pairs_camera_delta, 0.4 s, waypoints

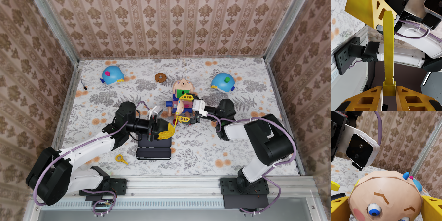R 60 -11 863, -98 -18 5, 18 -98 11, 70. L 21 81 791, 99 17 1, 12 -61 -79, 11. Camera 958, -3 -49 -87

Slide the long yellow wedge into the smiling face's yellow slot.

R: grip=-41 | L: position x=+2 y=-10 z=-1 rotation rx=+1.8 ry=-0.9 rz=-1.2 grip=-11
